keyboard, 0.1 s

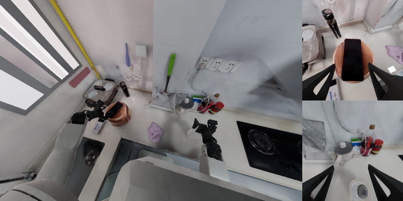R 381 615 216, 23 36 90, 97 3 -25, 89. L -359 639 319, 40 68 62, 84 1 -54, 88. Base. Head 14 57. Camera 1102, 0 84 55, 100 0 0

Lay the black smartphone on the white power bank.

L> f2 z2
